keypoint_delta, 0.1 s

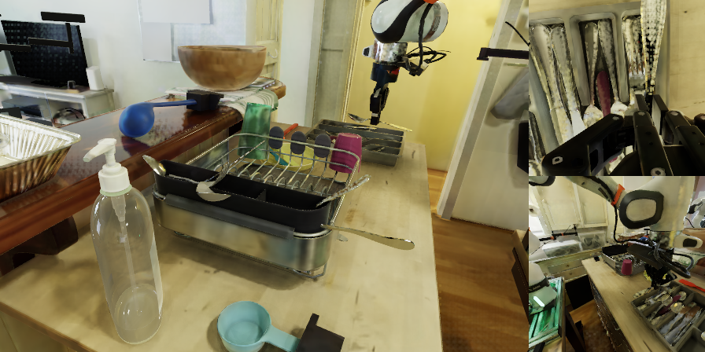R 339 262 931, -1 100 0, -51 -1 -86, 8. Camera 389, 1 44 90, 100 -3 0

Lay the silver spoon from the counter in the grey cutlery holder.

R491506556497500492507500506
